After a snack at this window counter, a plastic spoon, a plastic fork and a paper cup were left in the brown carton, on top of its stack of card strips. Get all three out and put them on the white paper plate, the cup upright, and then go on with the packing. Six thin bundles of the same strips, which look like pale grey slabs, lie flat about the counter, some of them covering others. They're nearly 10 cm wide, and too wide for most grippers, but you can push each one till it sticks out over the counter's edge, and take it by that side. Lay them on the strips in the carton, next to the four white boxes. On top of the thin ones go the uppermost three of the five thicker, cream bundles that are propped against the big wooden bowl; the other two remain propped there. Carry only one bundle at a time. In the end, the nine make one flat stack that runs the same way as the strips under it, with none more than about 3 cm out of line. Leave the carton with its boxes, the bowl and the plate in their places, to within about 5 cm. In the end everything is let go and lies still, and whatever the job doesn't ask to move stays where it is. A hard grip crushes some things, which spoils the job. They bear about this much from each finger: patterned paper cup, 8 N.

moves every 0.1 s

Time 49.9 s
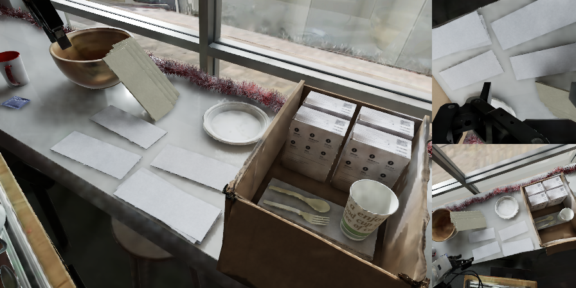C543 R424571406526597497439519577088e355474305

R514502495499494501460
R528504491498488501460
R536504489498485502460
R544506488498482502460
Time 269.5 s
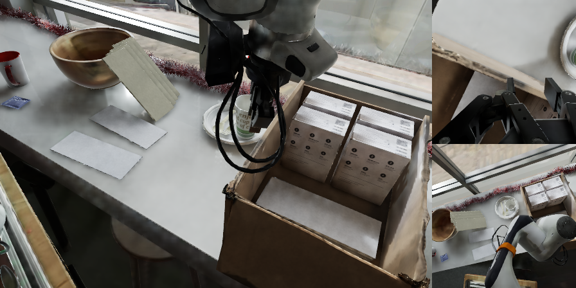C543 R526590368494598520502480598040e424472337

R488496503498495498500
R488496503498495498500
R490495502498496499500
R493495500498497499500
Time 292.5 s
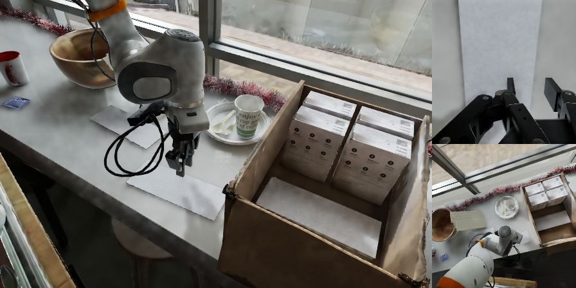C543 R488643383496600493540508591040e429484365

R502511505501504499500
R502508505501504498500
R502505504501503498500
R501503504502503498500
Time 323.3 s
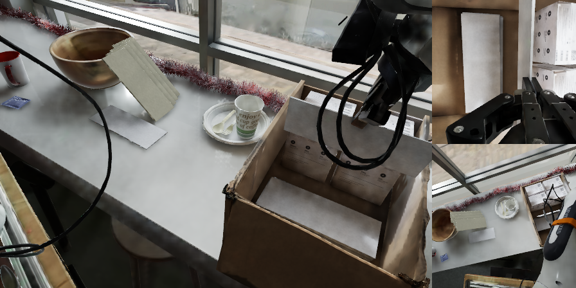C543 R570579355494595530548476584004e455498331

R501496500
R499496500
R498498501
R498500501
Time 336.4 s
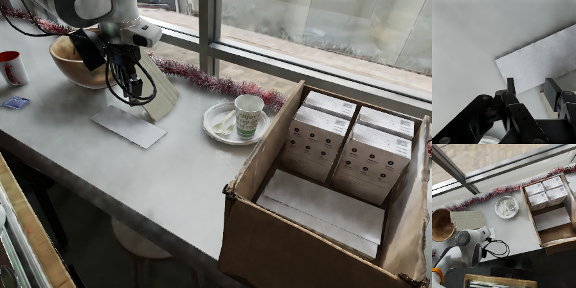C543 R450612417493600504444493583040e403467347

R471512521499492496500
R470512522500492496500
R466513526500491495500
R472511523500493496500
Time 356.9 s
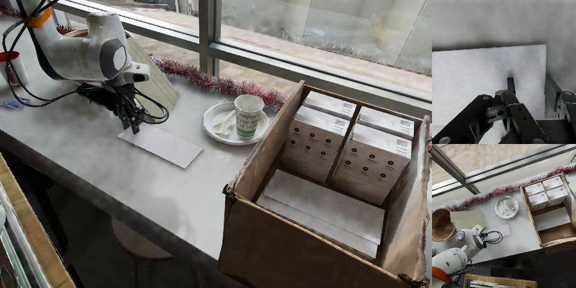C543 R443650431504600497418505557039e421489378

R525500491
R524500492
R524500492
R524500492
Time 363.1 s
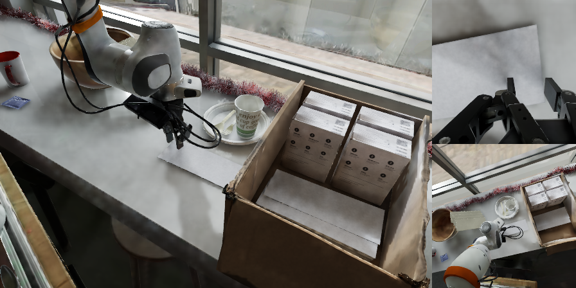C543 R479647414503600499427503568040e435489366

R514480484497528500500
R515482483497530500500
R515483483497530500500
R515484484497530500500
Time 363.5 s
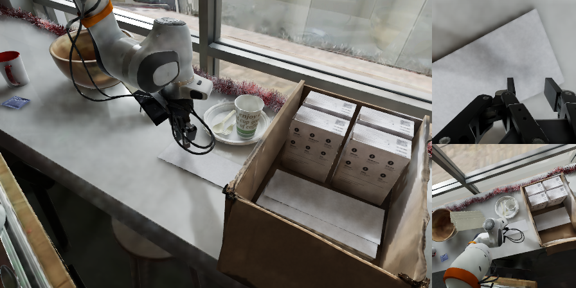C543 R485645412502600498448503586040e435489365

R514484485497530500500
R514485486496531501500
R513486487496531501500
R514487488497531501500
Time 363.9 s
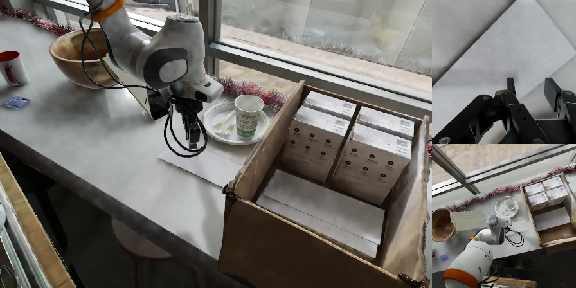C543 R491643410501600497475503597040e435489366

R514488488497530500500
R514490488497530501500
R514491488497530501500
R515491488497531501500
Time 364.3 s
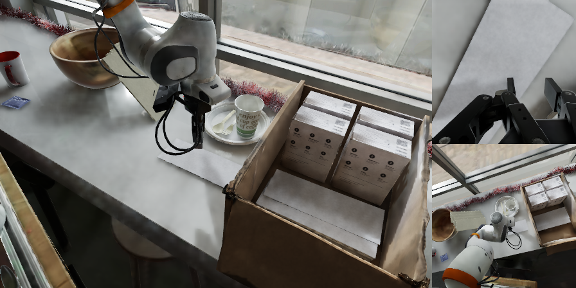C543 R497641409500600498504502600040e435490366

R515491488497531501500
R515491489497531501500
R515492489497531501500
R515492490497531501500
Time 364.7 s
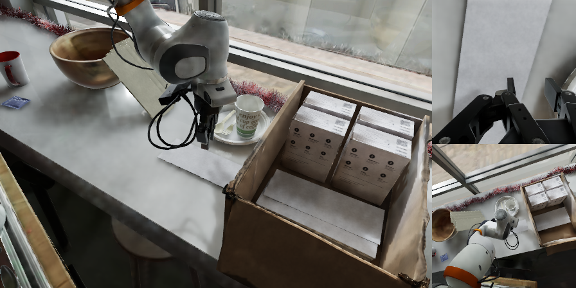C543 R503640407499600498533503594040e436491367

R510499491497523501500
R504504492497515502500
R499507493497509502500
R497507493497507501500
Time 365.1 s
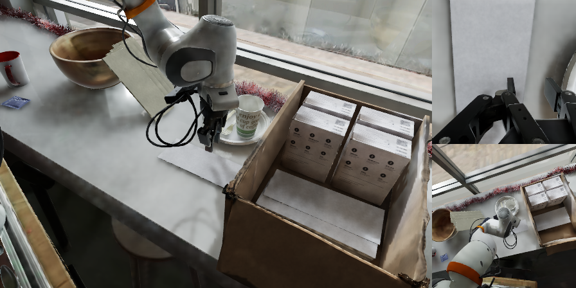C543 R506643407498600498545503589040e437494369

R497505493497506501500
R498504493498505501500
R499503493498505500500
R499502493498505500500
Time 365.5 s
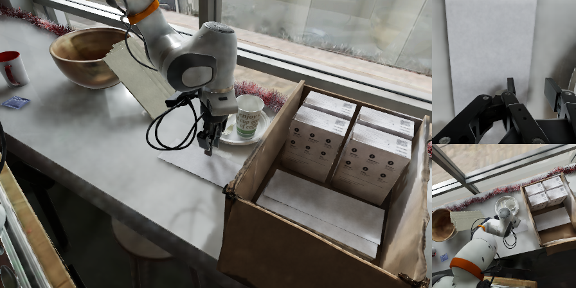C543 R506646406496600497547504588040e438496370

R500499493498504500500
R500496494498504499500
R500494494499504499500
R499493494499504499500
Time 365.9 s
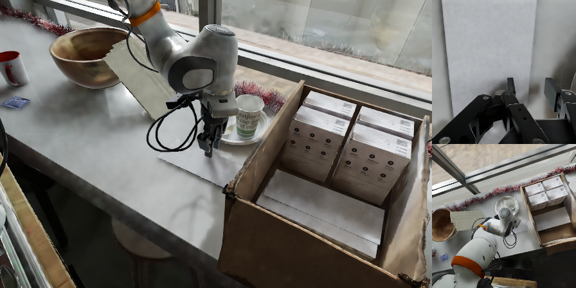C543 R506648406496600497548505588040e439497371

R499493494499503499500
R499493493498503499500
R499493494498503499500
R497493496
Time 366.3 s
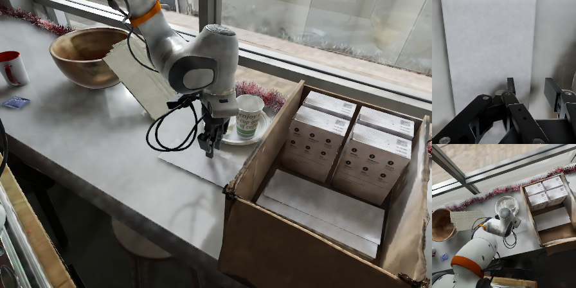C543 R507647405497600496550505587040e439497371

R496494497
R495495497
R495495496
R496496496
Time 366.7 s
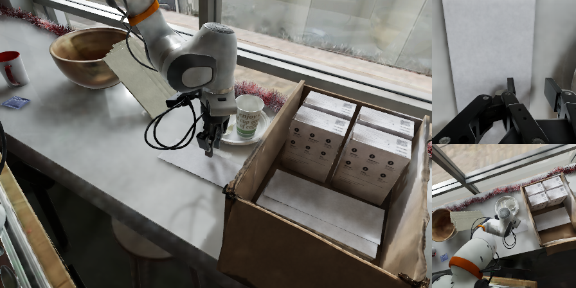C543 R506646405497600496551505586040e438496371

R497497497
R498499499
hold
hold
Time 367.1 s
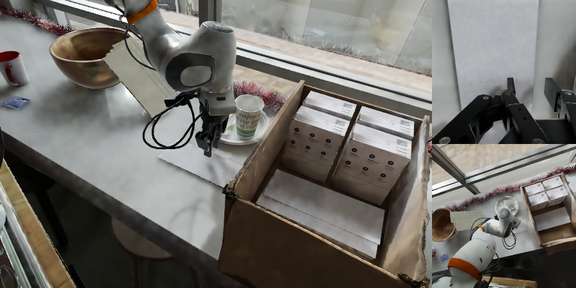C543 R505646405497600495551505586040e437495371

hold
hold
R500506501
R500512502
R501514502
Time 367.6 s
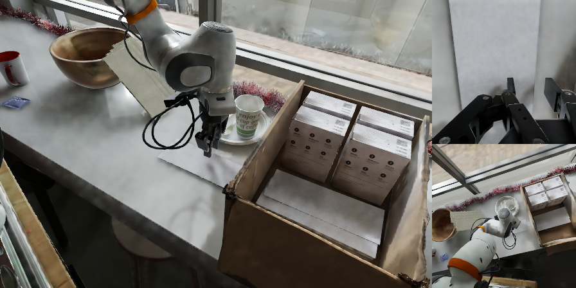C543 R505646404497600495550506586040e437495371

R501516503
R502516503
R504514504
R505512505
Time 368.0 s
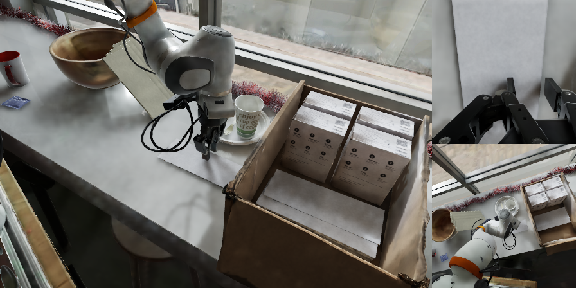C543 R504648404496600494550507586040e438496372

R506510506
R506509505
R505508503
R504508502
R503507500
R502507498
R501507497
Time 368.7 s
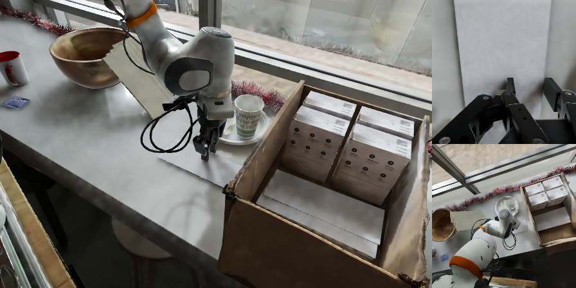C543 R503648403495600494550508586040e438496372

R501506496
R502504496
R500504493
R499503490
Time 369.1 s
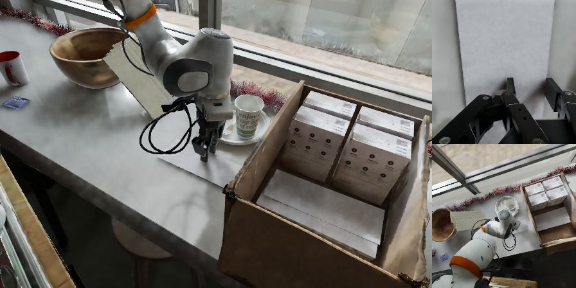C543 R503649402496600494550508586040e438496372

R496503486
R494502483
R493501481
R492501480
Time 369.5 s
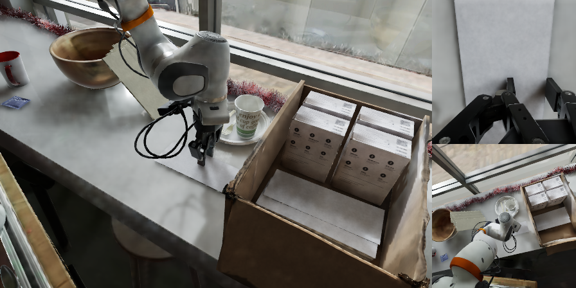C543 R501649399496600493551508586040e437495371

R491501479503498499500
R491501479503498499500
R490501479
R490501479
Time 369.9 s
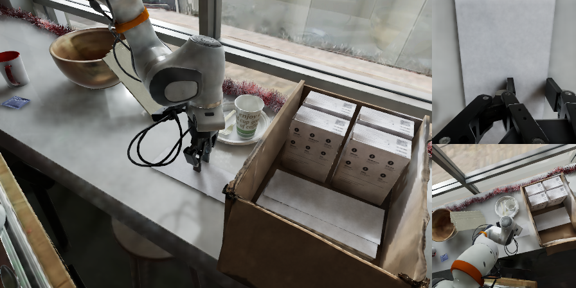C543 R498649393496600493550508586040e437493368

R490501480
R490501480
R490501480
R490501480
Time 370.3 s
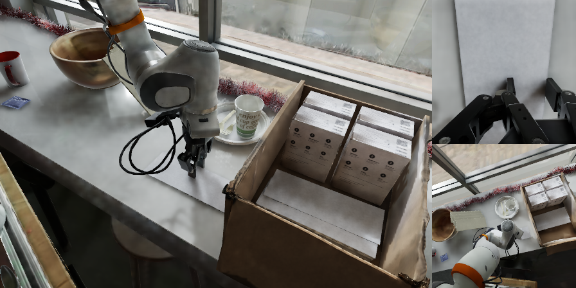C543 R495649387496600494550507586040e436491366

R490501480
R490501480
R490501480
R490501480
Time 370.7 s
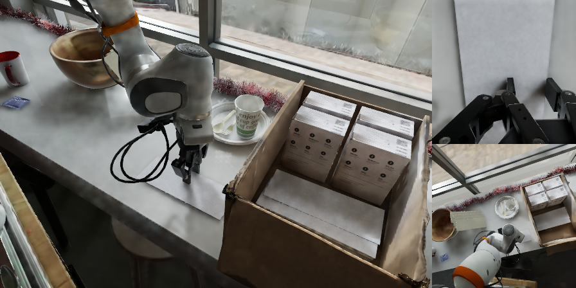C543 R492649382496600494550507586040e436489364

R490501479
R490501479
R490501479
R490501480
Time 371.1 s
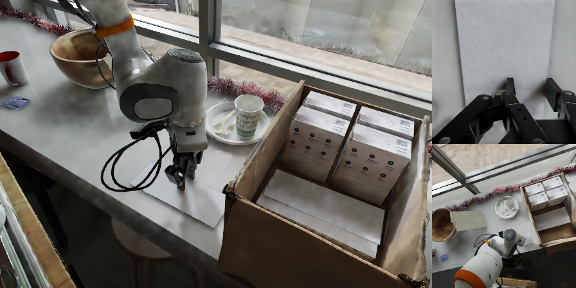C543 R489649377496600494550507586040e435488362

R490501480
R491501480
R491501480
R491501480
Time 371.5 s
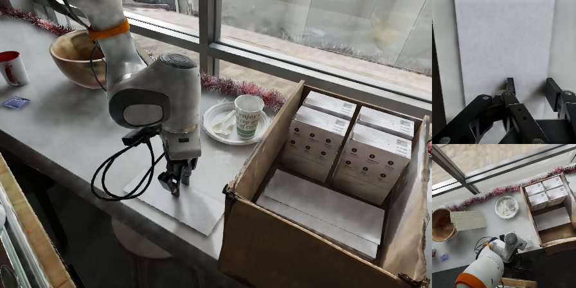C543 R485649372496600494550507586040e435486360

R490501479
R490501479
R490501479
R491501480
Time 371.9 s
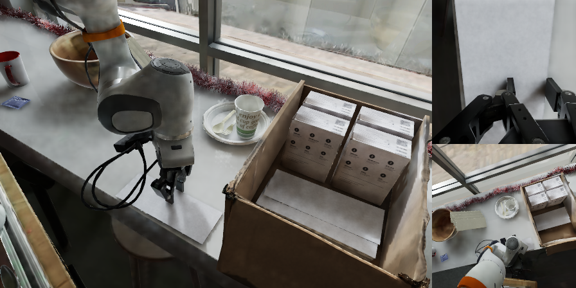C543 R482649367496600495550507586040e435485358

R493501484
R494501485
R495502486
R496501487
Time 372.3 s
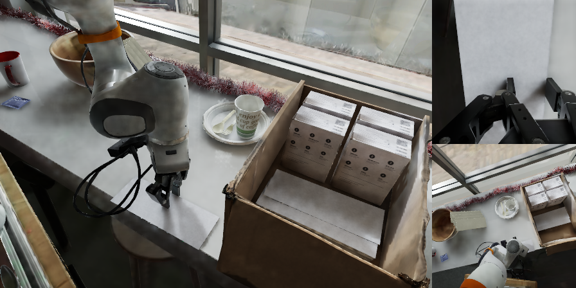C543 R480649364496600495550507586040e435484356

R496501487
R496501487
R497502487
R498502489
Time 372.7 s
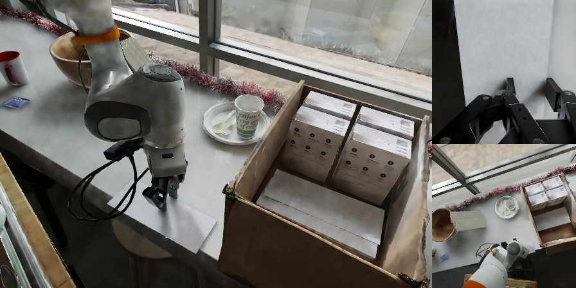C543 R479649361496600495550507586040e435484355

R500501491
R500501493
R501501494
R501501494
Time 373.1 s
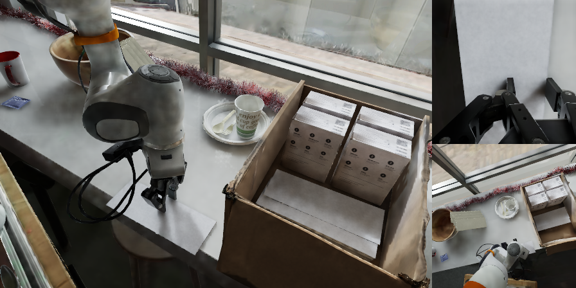C543 R479649361496600495550506587040e435484355

R501501494
R502501494
R502501495
R502501496
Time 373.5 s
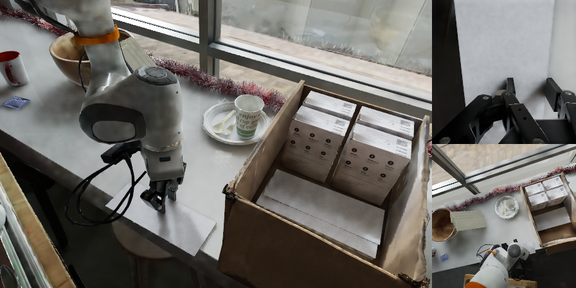C543 R479649360497600496550505587040e436484354

R502502497
R502501499
R501501499
R501501500
R501501500
R501501500
R501501500
R501501500
R501501500
R501501500
R501501500
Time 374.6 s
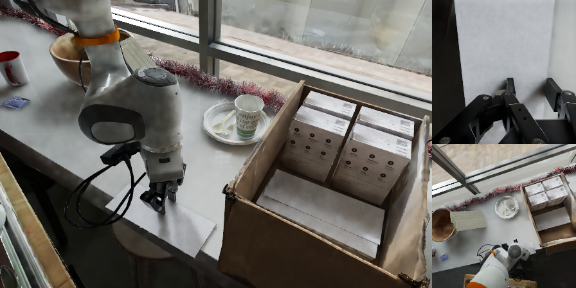C543 R479649359497600496550505587040e436484354

R503497503499500500518
R504494506499500500518
R504481506499500500516
R503469509500500501507
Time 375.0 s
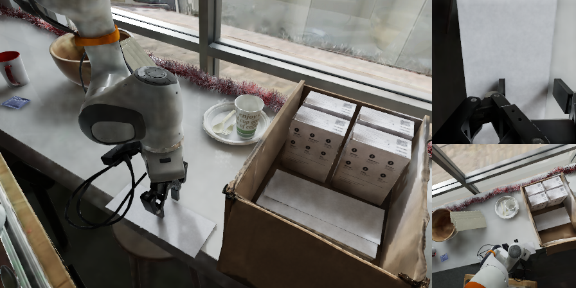C543 R480648358498600495550506587058e434483354

R501457512
R499449513
R496457512
R492469511
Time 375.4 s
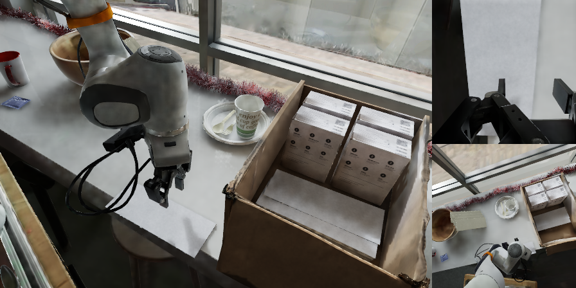C543 R483639359498600495549505587058e427478353

R489481509
R490489507
R491492507
R493492507
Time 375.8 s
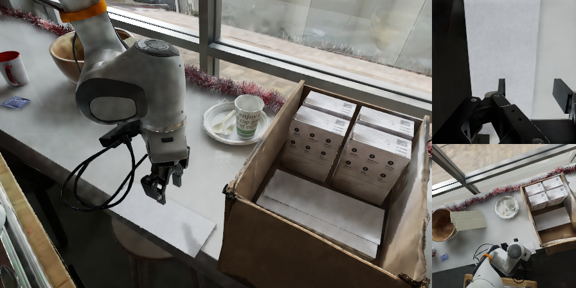C543 R481637360497600495549505587058e425476352

R495492507
R497493505
R498495502
R499498500
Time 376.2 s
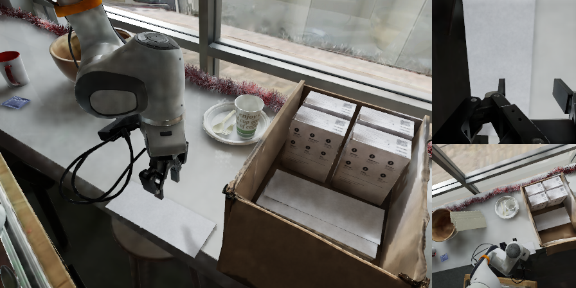C543 R480635361496600496550506587058e423474351

hold
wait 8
R501502499e502501501
R500503496e503501501
R498504492500500502500e504502500
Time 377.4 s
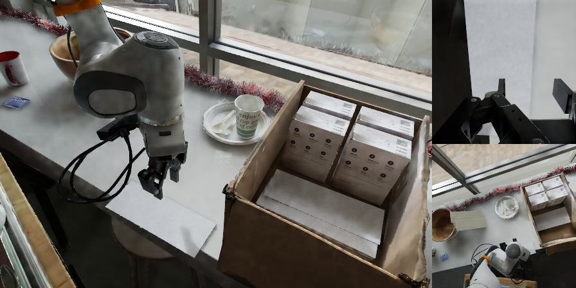C543 R480635361496600496550506587058e423474350

R495507486501500504500e506503499
R492509479501499506500e508503497
R489510475503499508500e510504496
R486512473504499509500e512505494
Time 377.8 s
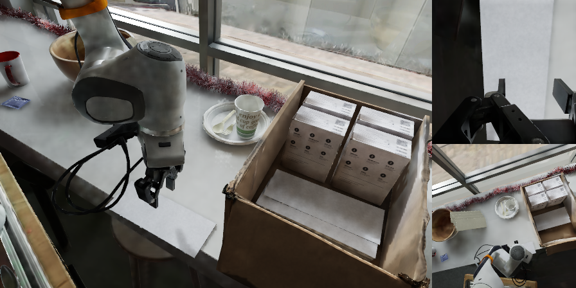C543 R477637355490599496550508587058e424475349

R484512474506498510500e513505493
R481513475508498510500e514506492
R479514477510498510500e516507491
R478514480512498510500e517507490
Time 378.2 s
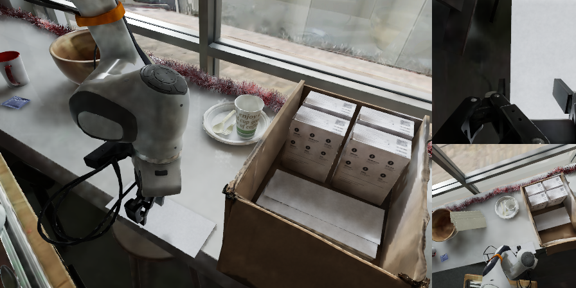C543 R471640347480598503548507587058e428476347

R477514484514498509500e518508489
R478513488516499508500e518508487
R480512492518499506500e519509486
R483511496520500503500e519509484
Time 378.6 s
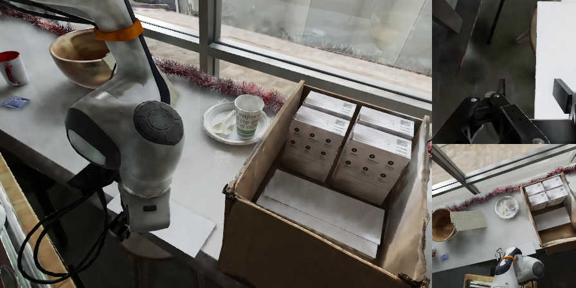C543 R462643342471594518547498588058e432477343

R487511499522500501500e519510483
R491510503522501498500e519511482
R496509505522501495500e519511481
R501508507522502492500e518511480
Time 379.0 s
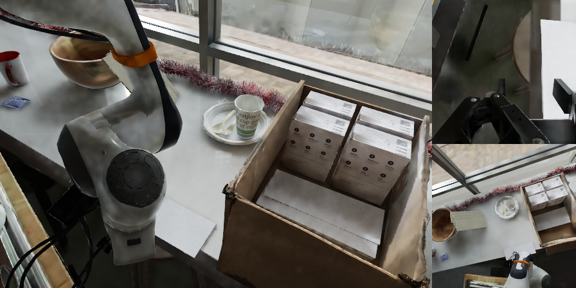C543 R457645342472588538548479585058e435479338

R506507508522503489500e517511480
R511506508520504487500e517511479
R515505506518504485500e516511479
R518505505516504483500e514511479
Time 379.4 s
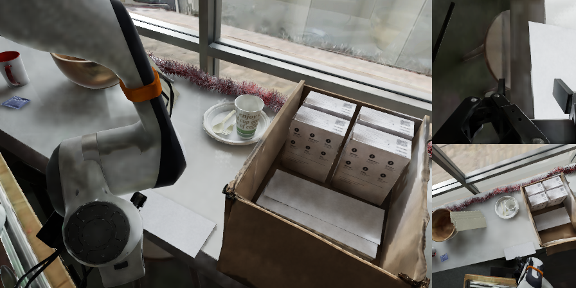C543 R459645345484581556547456577058e439481332

R521504504514505482500e513511479
R522504502512505482500e512510480
R523504500510506483500e511510481
R522504498507506484500e510509482
